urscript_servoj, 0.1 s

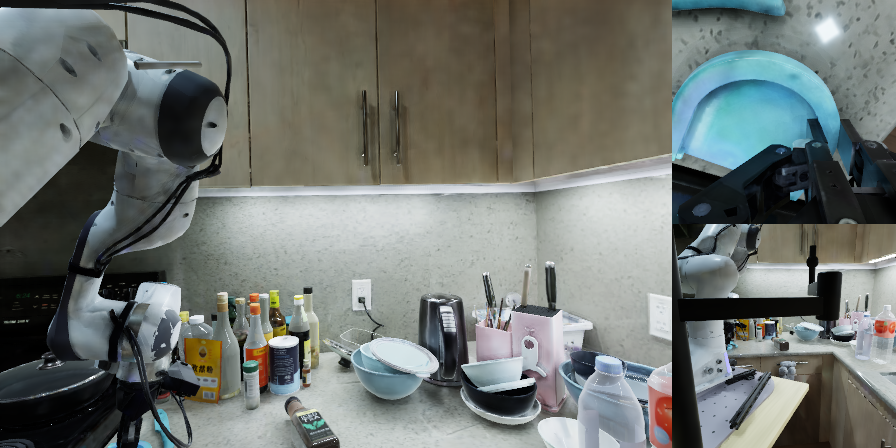R joints 3 38 28 -126 -14 153 -104, 400 309 26, -20 10 -98, -57 -82 3, 16. Camera -2 -307 477, 92 39 0, 39 -92 -2
servoj([0.0537, 0.6615, 0.4875, -2.2075, -0.2528, 2.6764, -1.8090])
rq_move(210)

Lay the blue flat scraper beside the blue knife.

servoj([0.0808, 0.6557, 0.4609, -2.2171, -0.2767, 2.6989, -1.7900])
rq_move(255)
